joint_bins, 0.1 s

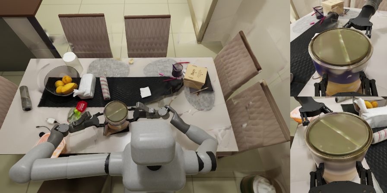R joints 28 28 -54 -106 28 27 29, 346 140 170, 14 93 -35, 99 -15 1, 70. L joints -22 106 67 -104 -73 -33 -49, 317 304 181, 42 -82 -38, -89 -45 -1, 70. Camera -87 35 1220, 48 -1 -88, -2 -100 0

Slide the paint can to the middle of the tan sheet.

130 132 128 131 126 134 127 234 129 129 128 130 131 131 130 234
